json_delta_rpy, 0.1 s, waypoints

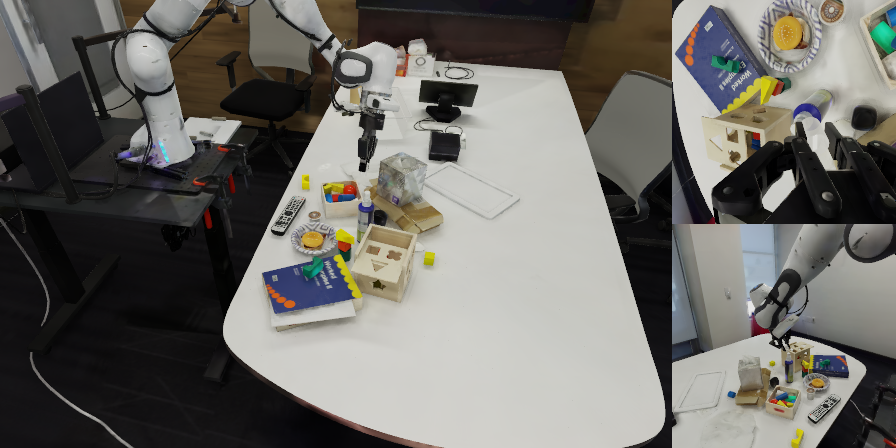R 653 -78 246, -10 -42 -90, 18 88 -43, 26. Camera 752 -1228 955, -12 77 -63, 99 16 0

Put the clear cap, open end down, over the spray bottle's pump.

{"arm": {"position": {"x": 15.9, "y": -13.7, "z": -28.9}, "rotation": {"roll": -2.5, "pitch": 0.0, "yaw": 1.1}, "grip": 0.00}}
